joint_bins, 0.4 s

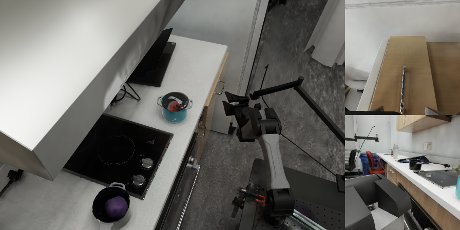R joints -50 162 88 78 -7 90, 457 -444 -117, 73 -68 7, 5 -5 -100, 70. Camera 68 515 883, 40 -52 -75, -79 -61 0

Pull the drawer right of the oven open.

129 137 155 110 129 128 239
